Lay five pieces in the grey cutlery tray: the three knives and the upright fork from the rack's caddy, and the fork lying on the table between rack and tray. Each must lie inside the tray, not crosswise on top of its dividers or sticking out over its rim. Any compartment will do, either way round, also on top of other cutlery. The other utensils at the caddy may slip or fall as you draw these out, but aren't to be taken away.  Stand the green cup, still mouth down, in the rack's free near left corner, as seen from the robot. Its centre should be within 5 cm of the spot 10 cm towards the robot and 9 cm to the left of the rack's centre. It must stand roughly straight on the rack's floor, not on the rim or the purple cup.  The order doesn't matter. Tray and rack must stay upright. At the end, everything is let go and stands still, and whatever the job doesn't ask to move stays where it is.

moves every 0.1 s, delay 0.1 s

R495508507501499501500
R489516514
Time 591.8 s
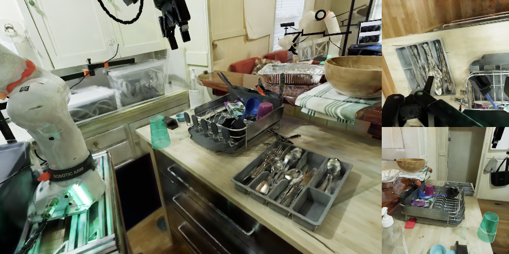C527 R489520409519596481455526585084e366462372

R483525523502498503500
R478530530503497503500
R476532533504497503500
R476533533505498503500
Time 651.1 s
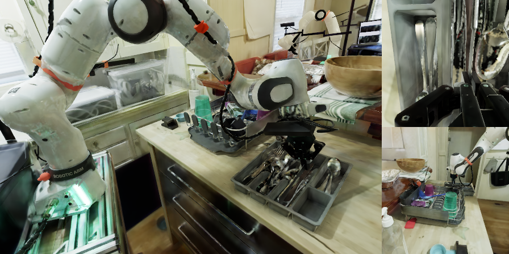C527 R581618388520595477435530569002e466498392

R506502500
R503500501
R501498501
R499498501
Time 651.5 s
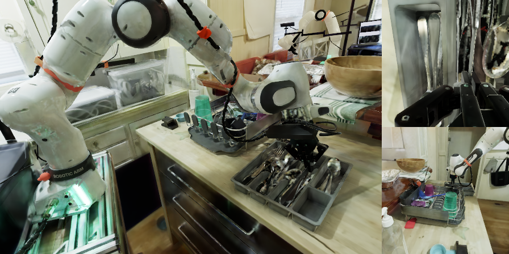C527 R584620388521595478436531570002e467500392

R498498501
R497498500
R497498499
R497498499
R497498498
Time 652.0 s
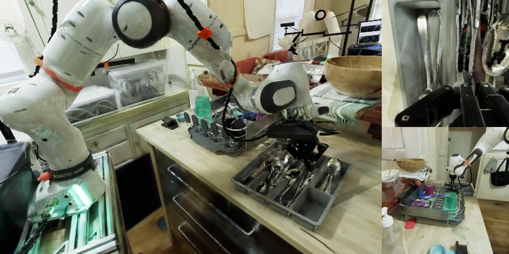C527 R584620388522595478436531570002e467500392

R497498498
R497498498
R497498499
R497499500
R497499500
R497499500
R497499500
R497499500
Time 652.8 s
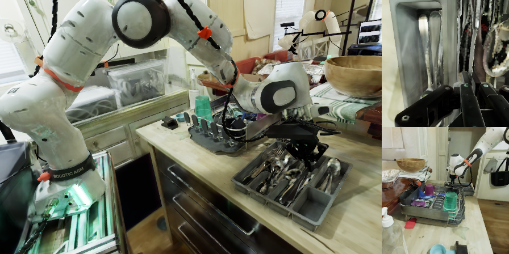C527 R584619388522595477435531570002e467500392

R497499500
R497499500
R498499500
hold
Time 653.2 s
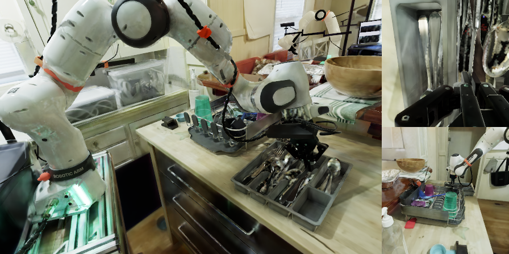C527 R584619388522595477435531570002e467500392

hold
hold
hold
R500500500500500500514
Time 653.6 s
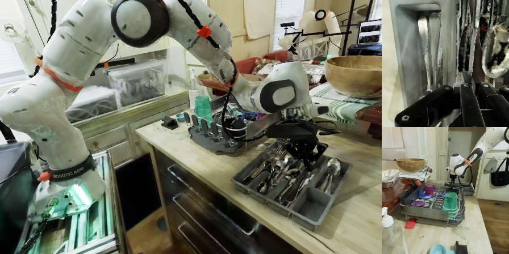C527 R583619388521595477435531570002e467499392

R500500500500500500508
R500500500500500500507
hold
hold
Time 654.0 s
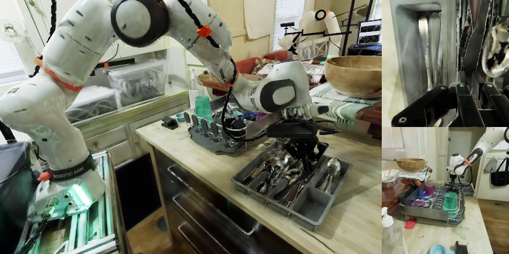C527 R583619388521595477435531570010e467499392

hold
hold
hold
hold
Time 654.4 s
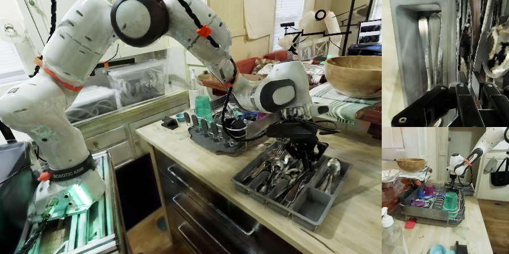C527 R583619388521595477435531570010e467499392

hold
hold
R499486502
R497472504
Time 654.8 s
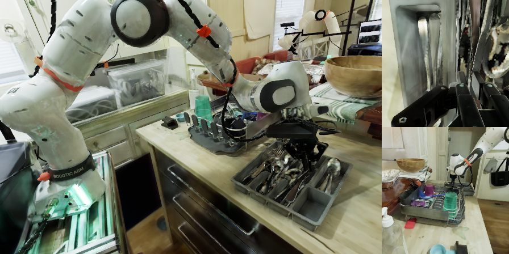C527 R583619388521595477435531570010e466498392

R495459507501501500500
R493450510502502499500
R489444522506507497500
R485443532509512494500
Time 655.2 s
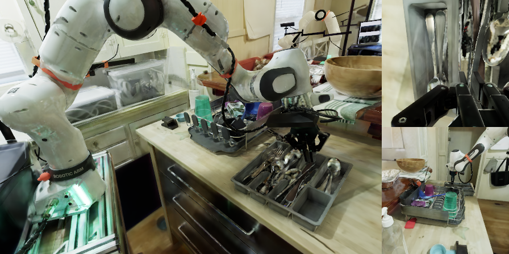C527 R584607390523595478437531571010e463492392

R483451540512515493525
R482460543514517492525
R483467543514517492522
R486471541515517491513
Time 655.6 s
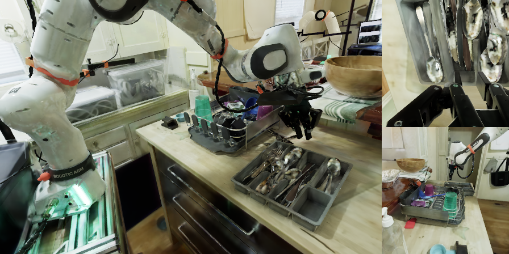C527 R580593402527595485452527583031e456483393

R488472540515517490500
R490472539515518489500
R490471539515518489500
R490470539515518489500
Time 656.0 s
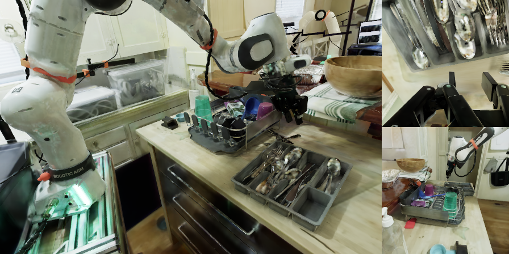C527 R577585414534594492469519593036e449478395

R491469538515518489500
R491468537515518489500
R491468537515518489500
R492468537514518489500
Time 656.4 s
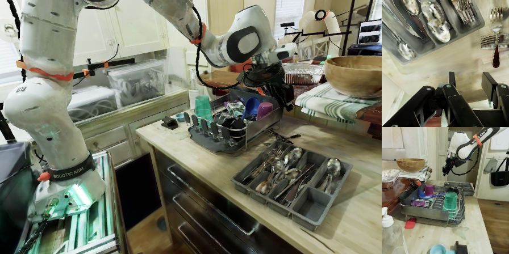C527 R574576427542591498488508599036e443473398

R493469537514518489500
R494469537514518489500
R497472538514518489500
R499474539514518488500
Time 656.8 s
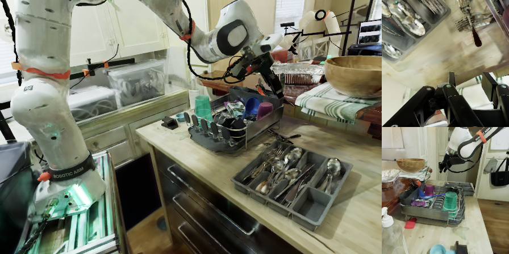C527 R572568439550587501506495600036e438470401

R503478541514518488500
R506481543514518488500
R511487545514518488500
R516492546514517488500
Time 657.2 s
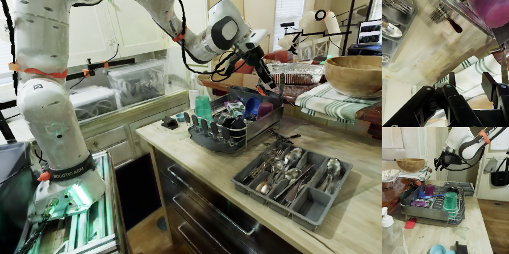C527 R570563450558582502522482596036e435470405

R525500545512516488500
R533505545511515489500
R541513537508511490500
R544517529505507491500
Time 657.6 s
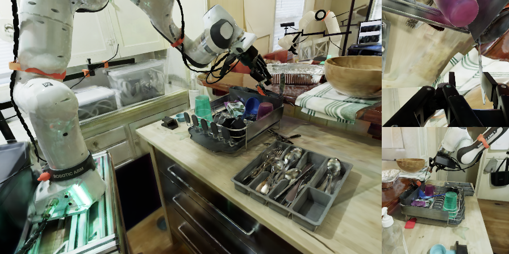C527 R573564462564576502538466586036e435474414

R544518521503504492500
R536512515502502494500
R532509512501500495500
R529507511501499496500
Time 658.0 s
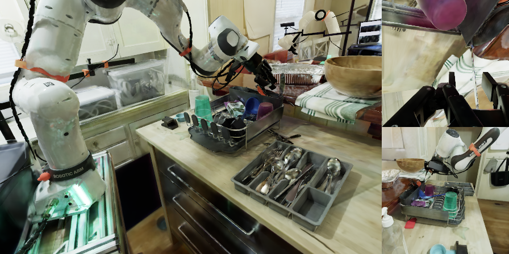C527 R580570465567574500540464584036e440480420

R527506510502499496500
R525507510502499497500
R523507511502498497500
R522506511502498497500
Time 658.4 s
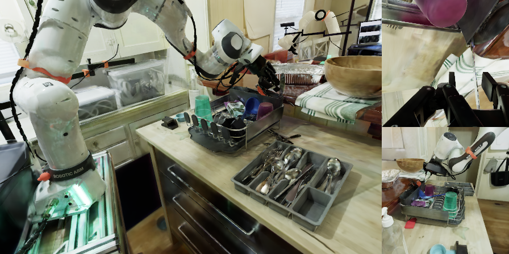C527 R584572465568574499540464584036e443484422

R521506512501498497500
R520506511501498497500
R518505512501498498500
R516503511502498498500
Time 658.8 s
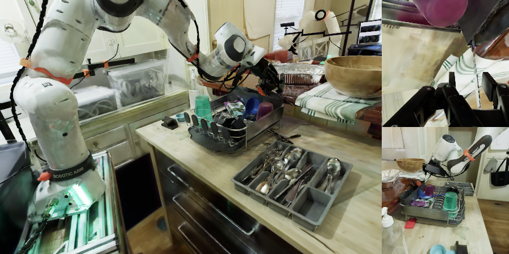C527 R586574465568573499540464584036e445486422

R514501511502498498500
R513500510501498498500
R512499510501497498500
R511499510501497498500
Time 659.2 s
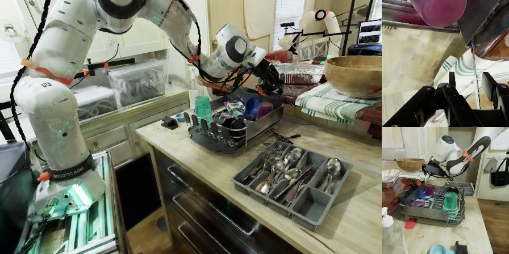C527 R587574466568573499541463584036e446487423

R510500508501497498500
R508501505
R505501503
R502500501
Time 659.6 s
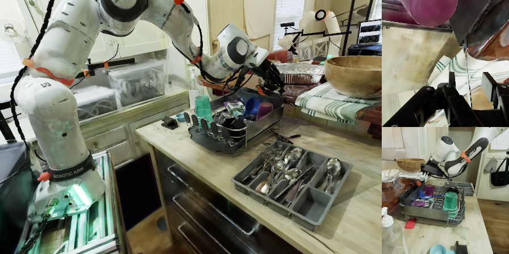C527 R590575468569572502538462584036e447489423

hold
R498498500
R498498499
R498499499
R497499499
R497499499
R497499499
R497499499
R497499499
R497499499
R497499499
R497500499
R497500499
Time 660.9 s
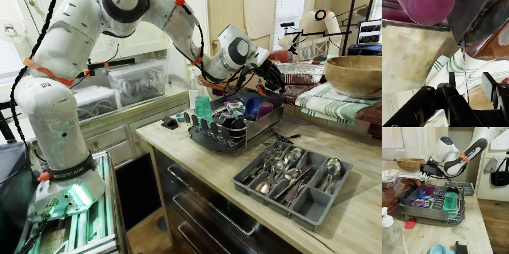C527 R590574468570572502537461584036e447490423

R497501499
R498501499
hold
hold
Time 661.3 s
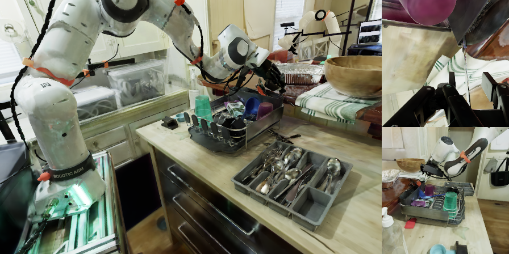C527 R590574468569572502538461584036e447489423

hold
hold
hold
R500500500499500500464
R500500500499500500464
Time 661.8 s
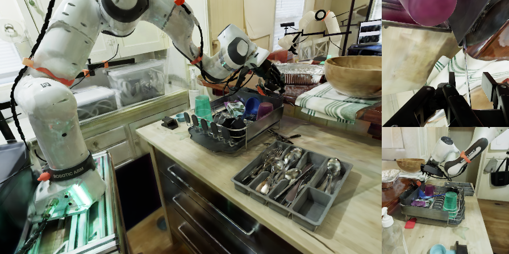C527 R589575468569572502538461584032e447489423

R500500500499500500467
R500500499499500500476
R501500499500501500486
R501500499500501500495
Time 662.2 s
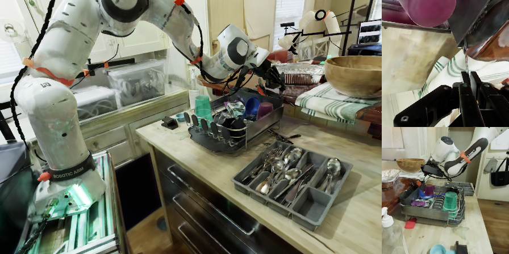C527 R589575468569572502538462584002e447489423

hold
hold
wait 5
R500489496
R498480493
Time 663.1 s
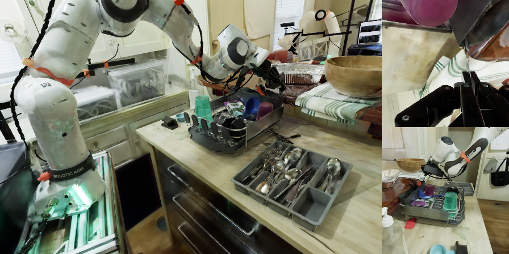C527 R589575468569572502538462584002e447488423

R496460485
R493443479
R489432474
R486427471
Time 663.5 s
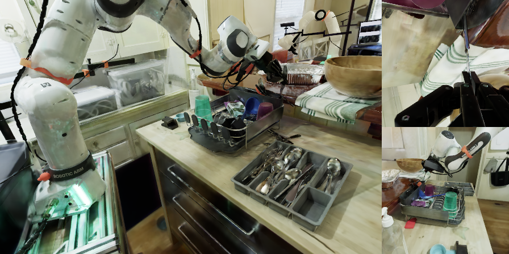C527 R590562464570571500539461583002e443483419

R484429469
R483432469499497502498
R485456479500497502498
R487478489500497502498
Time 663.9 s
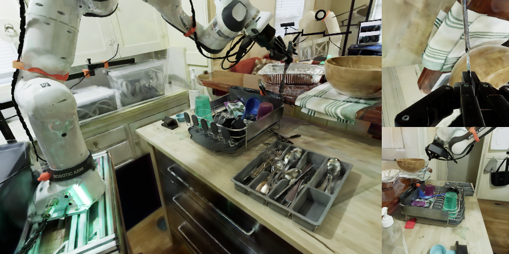C527 R588540455571571499540461583002e437474412

R490497498500497502498
R494507502500497502498
R497507503499497501498
R499504502499497501498
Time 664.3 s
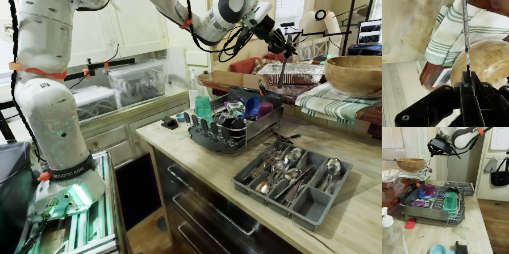C527 R585539454570572500540462583002e435471409

hold
hold
R501498500
R501497501
